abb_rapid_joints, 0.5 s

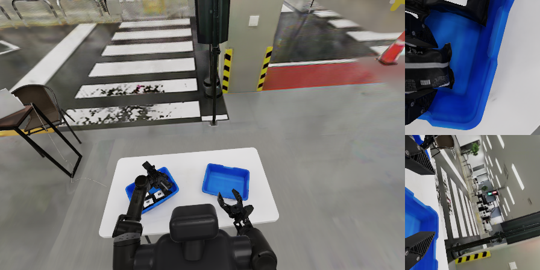R joints 41 -6 -3 -129 -23 -3 18, 369 -184 221, 95 30 -4, 28 -92 -29, 93. L joints -33 21 -15 -73 107 40 80, 531 242 49, 22 1 -98, 66 -74 14, 70. Camera -94 -43 1268, 66 -2 -75, -6 -100 -2
T_ROB_R: MoveAbsJ [41.4,-6.0,-3.2,-128.8,-23.2,-3.4,17.7], vmax, fine, tool0;
T_ROB_R: g_MoveTo 93.1;
T_ROB_L: MoveAbsJ [-33.2,20.7,-15.0,-73.4,107.2,40.4,80.2], vmax, fine, tool0;
T_ROB_L: g_MoveTo 70.0;

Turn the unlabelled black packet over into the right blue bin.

T_ROB_R: MoveAbsJ [40.2,-19.8,-3.5,-131.5,-37.4,3.3,17.5], vmax, fine, tool0;
T_ROB_R: g_MoveTo 91.9;
T_ROB_L: MoveAbsJ [-33.6,25.6,-16.1,-84.3,119.2,37.1,89.9], vmax, fine, tool0;
T_ROB_L: g_MoveTo 28.8;
